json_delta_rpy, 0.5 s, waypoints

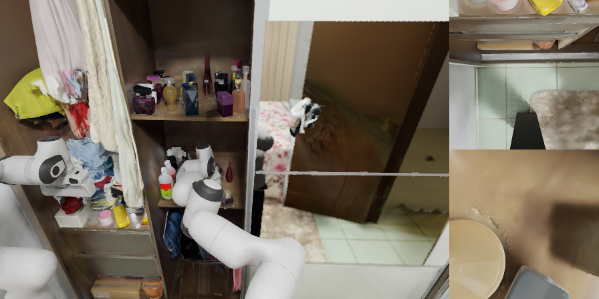R 710 -143 83, 8 -15 -98, -87 -50 0, 37. L 325 391 301, -2 0 -100, -1 -100 0, 78. Camera -440 -254 1005, 86 3 -51, 4 -100 0

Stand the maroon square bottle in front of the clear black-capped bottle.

{"right": {"position": {"x": -6.7, "y": 2.5, "z": 31.6}, "rotation": {"roll": -0.7, "pitch": -0.4, "yaw": -0.1}}}
